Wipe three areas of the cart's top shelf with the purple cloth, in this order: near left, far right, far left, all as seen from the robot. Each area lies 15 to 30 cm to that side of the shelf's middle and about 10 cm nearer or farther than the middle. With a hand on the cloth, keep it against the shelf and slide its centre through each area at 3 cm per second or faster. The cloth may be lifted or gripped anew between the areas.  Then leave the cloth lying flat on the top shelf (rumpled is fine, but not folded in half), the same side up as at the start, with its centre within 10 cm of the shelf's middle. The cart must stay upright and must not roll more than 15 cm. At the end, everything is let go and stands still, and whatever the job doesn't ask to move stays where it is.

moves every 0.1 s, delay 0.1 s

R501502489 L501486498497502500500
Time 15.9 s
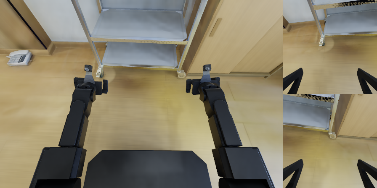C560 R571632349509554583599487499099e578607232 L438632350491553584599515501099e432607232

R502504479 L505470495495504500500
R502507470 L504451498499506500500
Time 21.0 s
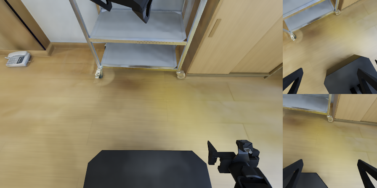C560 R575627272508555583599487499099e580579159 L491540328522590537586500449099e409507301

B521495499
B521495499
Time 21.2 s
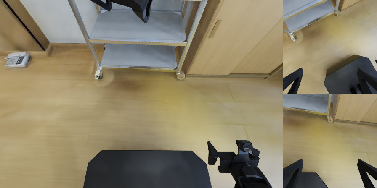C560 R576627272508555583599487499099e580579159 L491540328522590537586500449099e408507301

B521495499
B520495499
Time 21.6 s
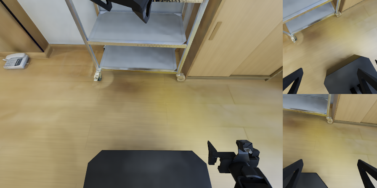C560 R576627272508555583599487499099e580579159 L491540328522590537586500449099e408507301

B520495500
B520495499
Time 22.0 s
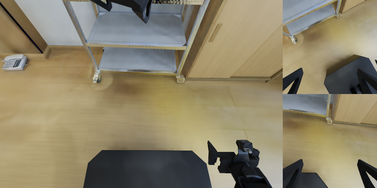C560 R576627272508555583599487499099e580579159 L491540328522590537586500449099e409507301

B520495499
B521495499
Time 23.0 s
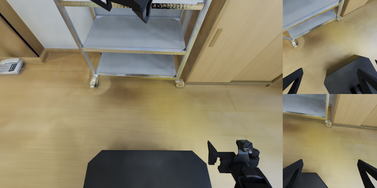C560 R576627272508555583599487499099e580579159 L491540328522590537586500449099e409507301

B520495499
B520495499
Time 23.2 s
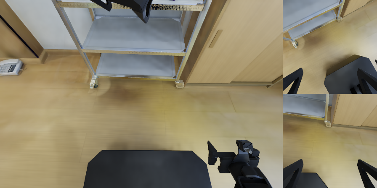C560 R576627272508555583599487499099e580579159 L491540328522590537586500449099e408507301

B520495499
B520495499
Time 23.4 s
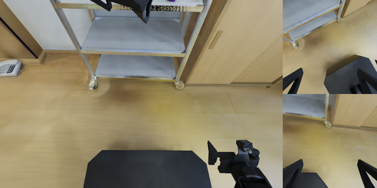C560 R576627272508555583599487499099e580579159 L491540328522590537586500449099e409507301

B521495499
B521495499
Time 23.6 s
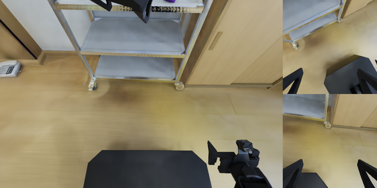C560 R576627272508555583599487499099e580579159 L491540328522590537586500449099e408507301

B521495499
B521495499
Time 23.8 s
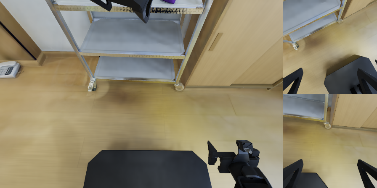C560 R576627272508555583599487499099e580579159 L491540328522590537586500449099e409507301

B520495499
B520495499
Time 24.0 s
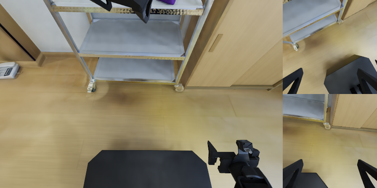C560 R576627272508555583599487499099e580579159 L491540328522590537586500449099e409507301

B520495499
B520495498
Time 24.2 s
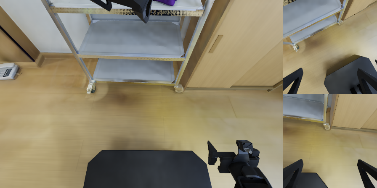C560 R576627272508555583599487499099e580579159 L491540328522590537586500449099e409507301

B520495498
B520495499
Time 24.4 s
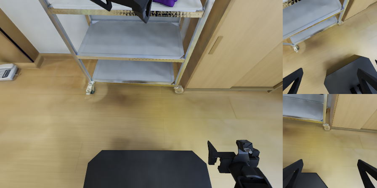C560 R576627272508555583599487499099e580579159 L491540328522590537586500449099e408507301

B520495499
B520495499
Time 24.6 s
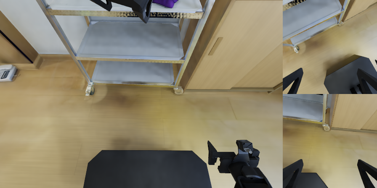C560 R576627272508555583599487499099e580579159 L491540328522590537586500449099e409507301

B521495499
B521495499
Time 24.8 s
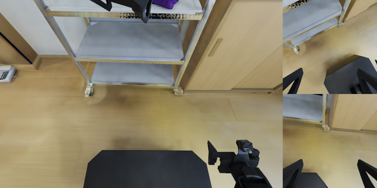C560 R576627272508555583599487499099e580579159 L491540328522590537586500449099e408507301

B521495499
B521495499
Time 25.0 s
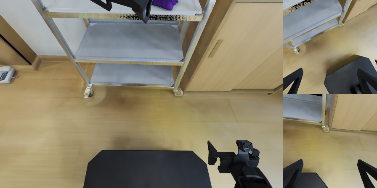C560 R576627272508555583599487499099e580579159 L491540328522590537586500449099e409507301

B520495499
B520495499
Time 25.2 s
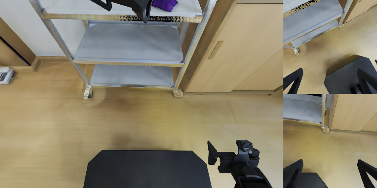C560 R576627272508555583599487499099e580579159 L491540328522590537586500449099e409507301

B520495499
B520495499
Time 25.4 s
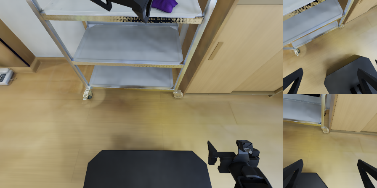C560 R576627272508555583599487499099e580579159 L491540328522590537586500449099e409507301

B520495499
B520495499
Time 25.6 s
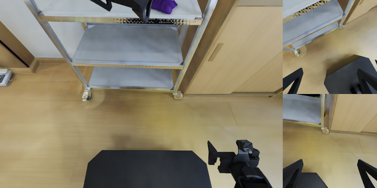C560 R576627272508555583599487499099e580579159 L491540328522590537586500449099e409507301

B520495499
B521495499
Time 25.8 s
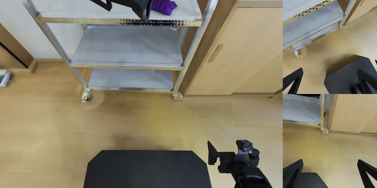C560 R576627272508555583599487499099e580579159 L491540328522590537586500449099e409507301

B521495499
B521495498
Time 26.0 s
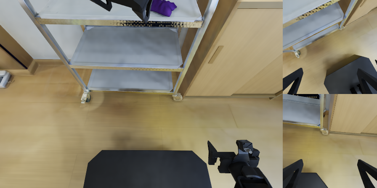C560 R576627272508555583599487499099e580579159 L491540328522590537586500449099e409507301

B520495499
B520495499
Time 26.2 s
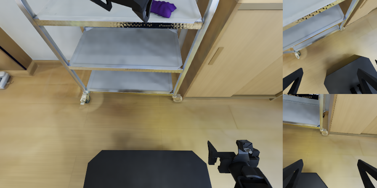C560 R576627272508555583599487499099e580579159 L491540328522590537586500449099e408507301

B520495499
B520495499
